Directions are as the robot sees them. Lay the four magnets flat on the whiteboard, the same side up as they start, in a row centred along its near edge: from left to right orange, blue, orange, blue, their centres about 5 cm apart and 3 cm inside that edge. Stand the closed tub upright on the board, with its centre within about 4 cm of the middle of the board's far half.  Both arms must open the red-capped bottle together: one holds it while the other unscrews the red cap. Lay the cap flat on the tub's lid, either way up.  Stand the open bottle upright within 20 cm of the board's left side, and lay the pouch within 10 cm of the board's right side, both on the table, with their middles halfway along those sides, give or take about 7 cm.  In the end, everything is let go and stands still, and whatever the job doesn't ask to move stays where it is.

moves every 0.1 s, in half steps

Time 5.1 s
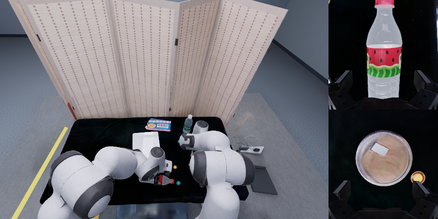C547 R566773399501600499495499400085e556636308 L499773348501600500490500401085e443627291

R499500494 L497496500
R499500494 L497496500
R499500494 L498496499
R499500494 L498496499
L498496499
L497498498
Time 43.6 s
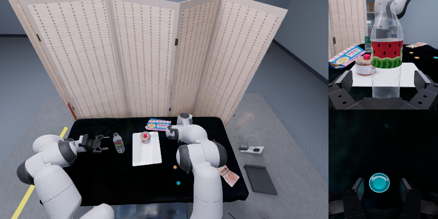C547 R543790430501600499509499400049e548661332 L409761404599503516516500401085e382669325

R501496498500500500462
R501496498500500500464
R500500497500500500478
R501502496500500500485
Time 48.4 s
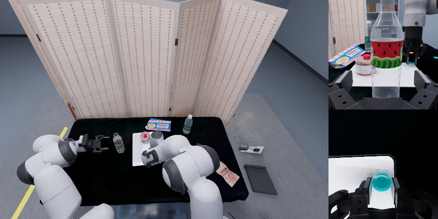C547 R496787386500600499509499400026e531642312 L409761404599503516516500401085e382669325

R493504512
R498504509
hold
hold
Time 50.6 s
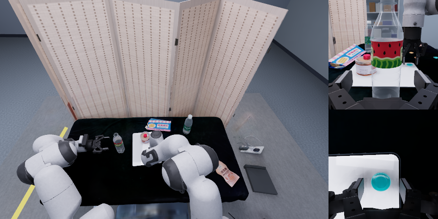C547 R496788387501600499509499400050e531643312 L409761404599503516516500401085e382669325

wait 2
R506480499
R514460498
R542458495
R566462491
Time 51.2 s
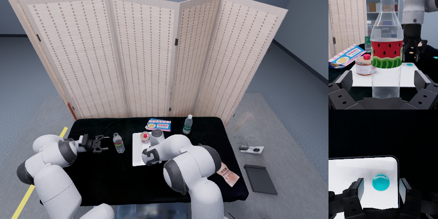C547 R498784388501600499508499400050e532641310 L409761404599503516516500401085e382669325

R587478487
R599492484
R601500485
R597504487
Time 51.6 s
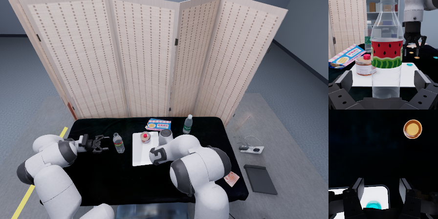C547 R513782385502600498507497400050e538637307 L409761404599503516516500401085e382669325

R593504492503494502500
R590504492503494502500
R590502492503496502500
R592502493505496504500
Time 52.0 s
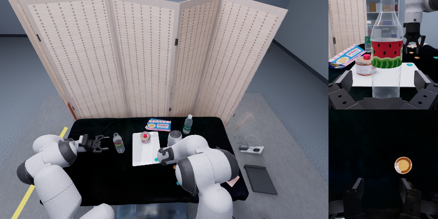C547 R528782383502600497507497400050e543635306 L409761404599503516516500401085e382669325

R591502495505496504500
R591502495505496504500
R591502495505496504500
R589502494505496504500
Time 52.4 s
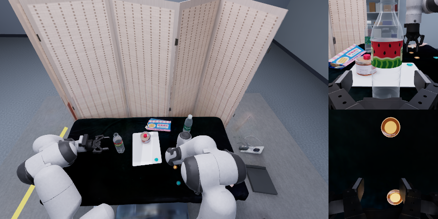C547 R543783381502600497508496400050e548634305 L409761404599503516516500401085e382669325

R588500495505498504500
R582500496505498504500
R561500500506498505500
R547506502506498505500
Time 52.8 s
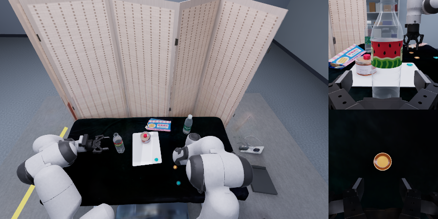C547 R556783379502600497508496400050e552634305 L409761404599503516516500401085e382669325

R536512503506498505500
R530516504505498504500
R526518505505498504500
R518516509505498504500
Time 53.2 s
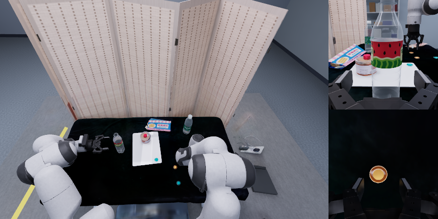C547 R560784378502600497509497400050e554634305 L409761404599503516516500401085e382669325

R511522511505498504500
R506526512505500504500
R504532514505500504500
R504536514505500504500
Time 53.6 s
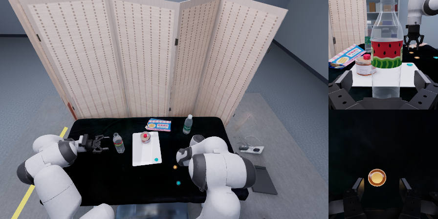C547 R561785378502600497509497400050e555634305 L409761404599503516516500401085e382669325

R506538515505498504500
R506536515
R506530515
R505524517
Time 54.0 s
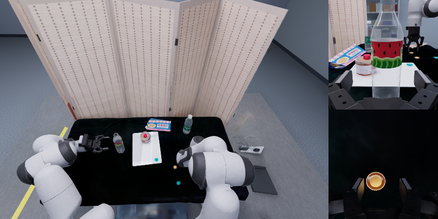C547 R562787377502600497509497400050e555635307 L409761404599503516516500401085e382669325

R502520517
R501518518
R500516516
R500512513
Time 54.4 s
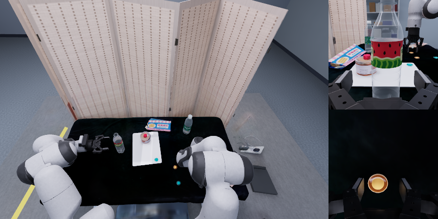C547 R562789378501600499509499400050e555636308 L409761404599503516516500401085e382669325

R501508511
R499502507
R499498504
hold
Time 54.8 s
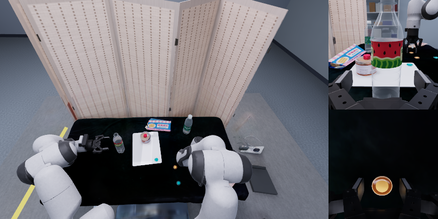C547 R562790380500600499510499400050e555637310 L409761404599503516516500401085e382669325

R498496499
R500496497
R498496496
R498496496
R498496496
R500496497
R501496496
R501496496
R501496496
R500498497
R500498497
R500496497
R500496497
R500496497
R500496497
R499498494
R499498494
R500500497500500500462
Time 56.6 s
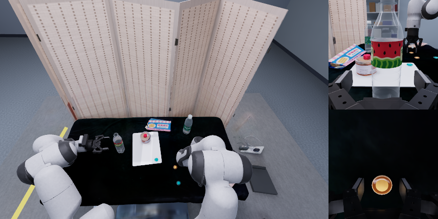C547 R562790380501600499510499400049e555637310 L409761404599503516516500401085e382669325

R500500497500500500462
R500500500500500500464
R500500500500500500478
R500502500500500500486
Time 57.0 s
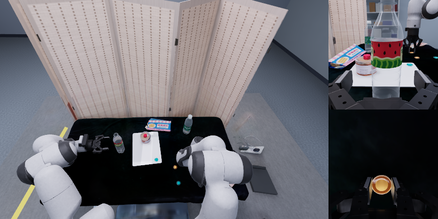C547 R562789379501600499510499400026e555637309 L409761404599503516516500401085e382669325

R500502500500500500486
R499502502500500500486
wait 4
R498482503
R495462503
R471448505
R449438506
R427450506
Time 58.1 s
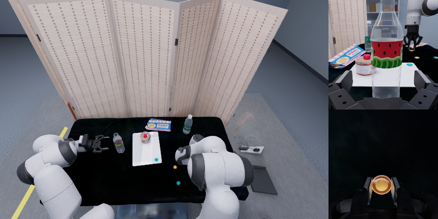C547 R558784380500600499511499401026e553634305 L409761404599503516516500401085e382669325

R412468505
R408488501
R408500501
R411504503
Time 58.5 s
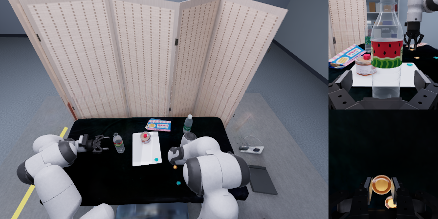C547 R543780381500600500511500401026e549633303 L409761404599503516516500401085e382669325

R411504506
R413504510
R412506515
R411508519
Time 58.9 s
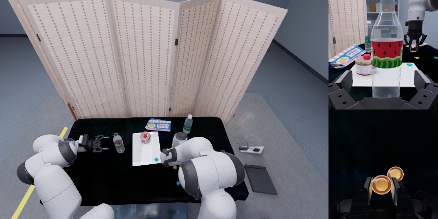C547 R531780380499600500510500401026e545633302 L409761404599503516516500401085e382669325

R411512522
R413516523
R412518525
R412518525
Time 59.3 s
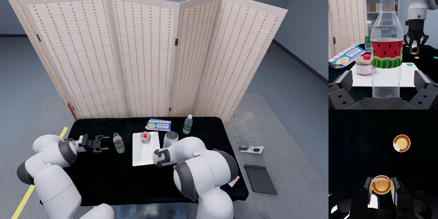C547 R515779381499600499510500401026e540634303 L409761404599503516516500401085e382669325

R412518525
R410518523
R409518525
R409518525
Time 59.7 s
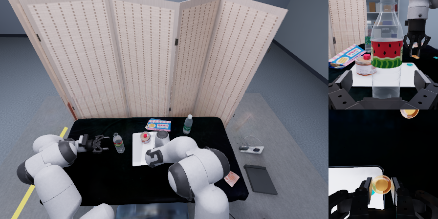C547 R501780382499600499510499401026e535636305 L409761404599503516516500401085e382669325

R416518526
R437518524
R449522523
R460526522
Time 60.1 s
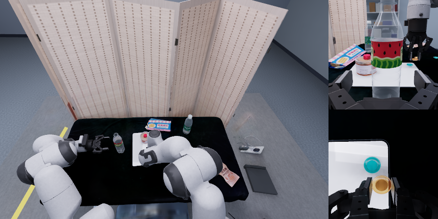C547 R491780383499600499510499401026e531639307 L409761404599503516516500401085e382669325

R465528521
R467526520
R475524519
R484526518
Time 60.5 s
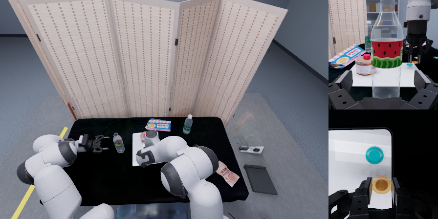C547 R487782384499600499510499401026e529640308 L409761404599503516516500401085e382669325

R489528517
R493530515
R493532515
R492534517
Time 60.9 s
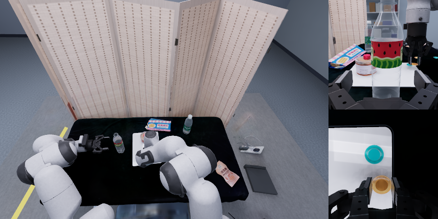C547 R486784384499600498510498401026e528642310 L409761404599503516516500401085e382669325

R491530518
R491524518
R491520518
R494516518
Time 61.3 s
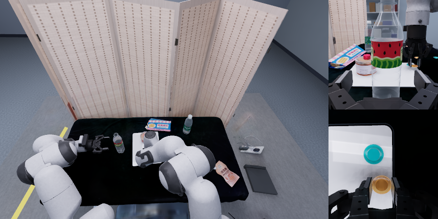C547 R486786384500600497510497401026e527643311 L409761404599503516516500401085e382669325

R494514518
R494514518
R495514516
R496512512
